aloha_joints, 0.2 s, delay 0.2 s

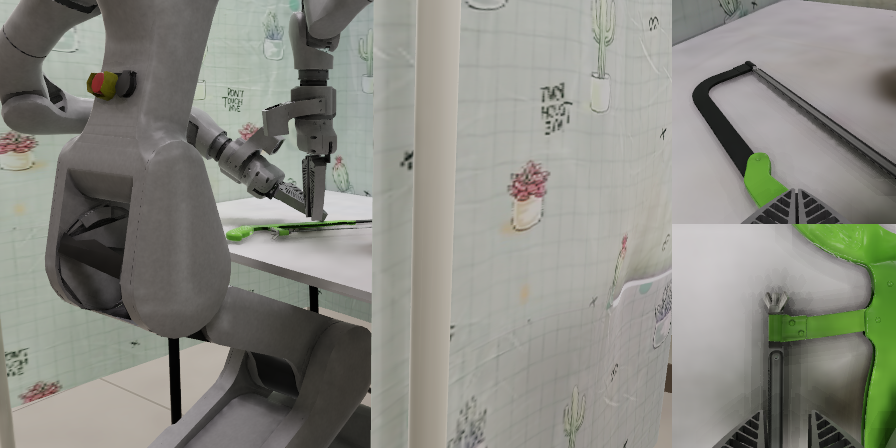R joints 29 -12 -114 -112 20 -38 59, 358 66 48, 0 1 -100, 56 83 0, 26. L joints 84 51 4 -109 -22 14 -54, 433 109 25, 29 -80 -52, -94 -34 -1, 0. Camera -610 -703 288, 79 58 -21, 59 -80 -1
[1.464, 0.884, 0.077, -1.896, -0.377, 0.243, -0.950, 0.00, 0.505, -0.203, -1.986, -1.949, 0.350, -0.660, 1.037, 0.21]

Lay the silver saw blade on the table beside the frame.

[1.463, 0.886, 0.079, -1.895, -0.376, 0.247, -0.952, 0.00, 0.546, -0.262, -2.048, -1.908, 0.348, -0.545, 1.029, 0.21]
